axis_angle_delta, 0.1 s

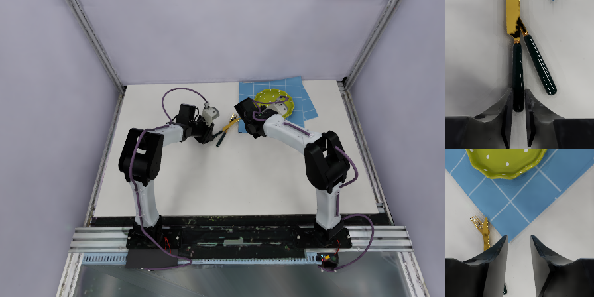R 440 -94 110, 67 -32 -67, -68 -62 -39, 29. L 435 107 26, 40 -63 -66, -78 -61 11, 14. Camera -162 26 955, 50 3 -87, 0 -100 -3

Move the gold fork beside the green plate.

right gripper: 3.0
left position: 0.5 -0.2 4.0; rotation: -0.56 -0.78 -0.27 1.9; gripper: 0.0
